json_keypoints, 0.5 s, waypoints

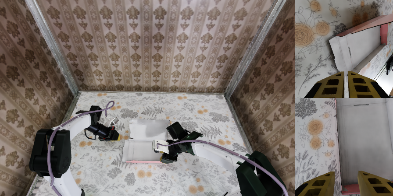R 233 -58 79, 4 51 -86, 100 -5 1, 30. L 313 181 86, -3 -66 -75, -19 -73 65, 0. Camera -81 7 856, 67 2 -74, 3 -100 0
{"right": {"points": [228.2, -119.9, 181.9, 207.9, -57.0, 78.7, 257.4, -59.7, 79.2]}, "left": {"points": [316.1, 260.0, 175.8, 311.0, 173.5, 92.2, 314.9, 188.2, 79.2]}}

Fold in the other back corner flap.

{"right": {"points": [224.1, -119.9, 163.2, 191.9, -61.1, 60.5, 242.2, -61.4, 56.9]}, "left": {"points": [334.2, 267.4, 170.7, 332.0, 175.8, 92.5, 332.4, 190.0, 78.4]}}
